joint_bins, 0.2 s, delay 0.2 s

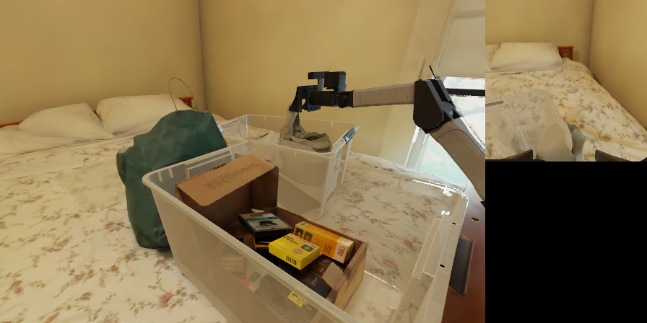R joints -9 139 127 6 0 0, 700 -113 216, 98 -15 -12, -15 -99 0, 73. Camera 99 747 423, 68 -61 -41, -67 -74 0

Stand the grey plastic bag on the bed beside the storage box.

128 136 143 121 128 128 253
